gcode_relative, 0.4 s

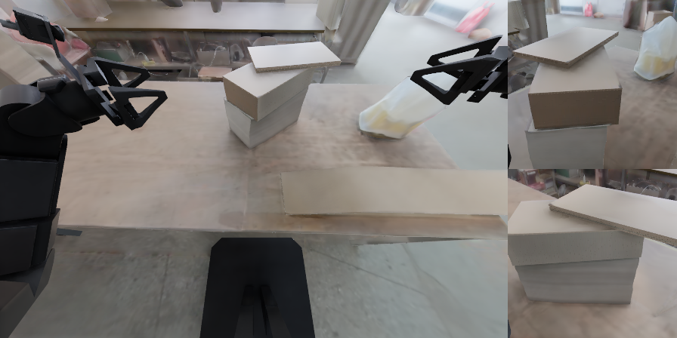R 537 -327 385, 72 64 -25, 66 -75 -1, 99. L 511 232 363, 61 -78 -9, -79 -62 0, 99. Base. Camera 218 24 526, 50 0 -86, 0 -100 0

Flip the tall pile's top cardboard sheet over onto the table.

T1 G91 G1 X0.0 Y0.0 Z0.0 A0.0 B0.0 C0.0 S99.6
M100 (base) 18.7 -7.2 0.0
